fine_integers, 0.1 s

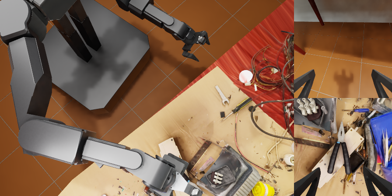R 774 -302 133, 43 5 -90, 13 -99 1, 74. L 603 270 -223, 84 10 -53, 3 -99 -13, 99. Base. Camera 646 -271 886, -12 16 -98, 81 58 0
77367,-30242,13254,-30407,-1960,-6862,7378,60308,27012,-22335,-26414,487,-14407,9923,0,0,0

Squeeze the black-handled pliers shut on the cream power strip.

done
